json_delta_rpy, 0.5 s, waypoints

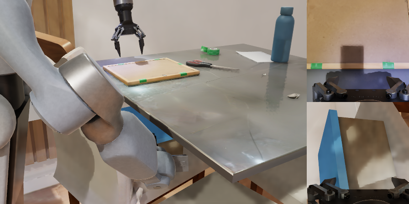R 396 170 -233, 7 91 -41, -4 -40 -91, 103. L 371 471 38, 10 -29 -95, -94 -33 0, 92. Camera 263 -749 319, 15 92 -36, 99 -16 0

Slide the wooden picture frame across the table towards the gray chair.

{"right": {"position": {"x": 3.7, "y": -6.6, "z": -3.7}, "rotation": {"roll": -1.1, "pitch": -0.2, "yaw": -0.3}, "grip": 0.99}, "left": {"position": {"x": 3.1, "y": -9.3, "z": -27.2}, "rotation": {"roll": -0.1, "pitch": 0.1, "yaw": 0.2}, "grip": 0.90}}
